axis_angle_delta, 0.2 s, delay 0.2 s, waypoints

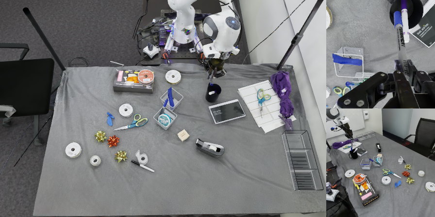R 464 110 263, 14 -12 -98, 64 77 0, 14. Camera 1221 -157 1392, -45 1 -89, 1 100 0

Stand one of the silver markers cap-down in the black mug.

position: 0.5 0.7 -0.7; rotation: -0.17 -0.20 0.96 1.5; gripper: 0.0
